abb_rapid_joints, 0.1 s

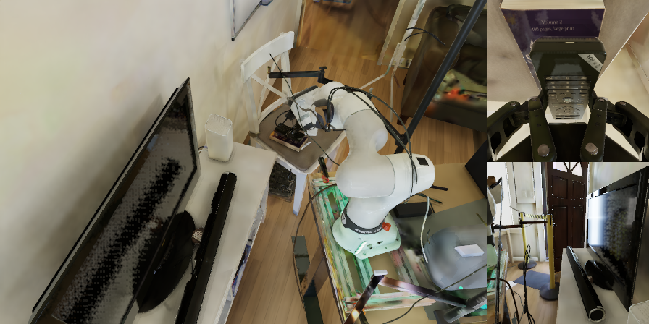R joints -88 86 3 -61 65 157 73, 730 65 -75, 34 40 -85, -76 64 0, 55. Camera -472 417 1223, 62 -5 -79, -8 -100 0
MoveAbsJ [-88.5,86.4,2.9,-60.5,65.4,157.0,72.8], vmax, fine, tool0;
g_MoveTo 55.4;

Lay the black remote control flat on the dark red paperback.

MoveAbsJ [-88.5,88.2,2.9,-58.2,65.3,156.6,73.8], vmax, fine, tool0;
g_MoveTo 15.0;
